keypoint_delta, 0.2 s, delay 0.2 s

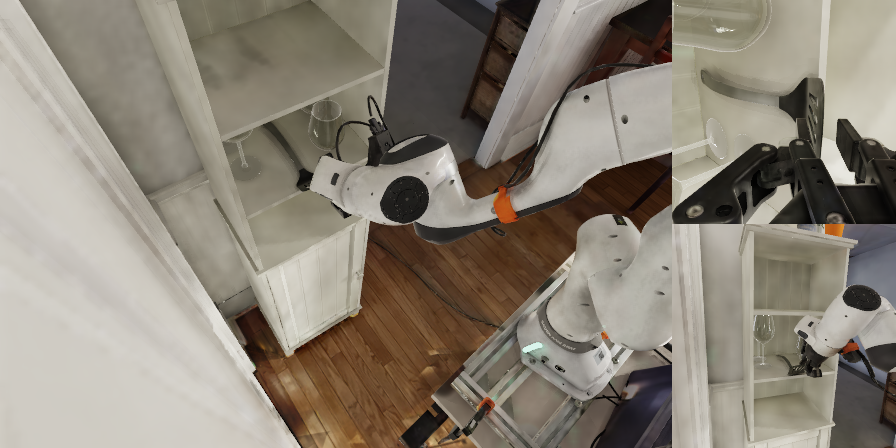R -26 719 559, -37 69 63, 36 73 -58, 27. Camera 1396, 0 85 53, 100 0 0

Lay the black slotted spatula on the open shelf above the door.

R492503503509519484489481514
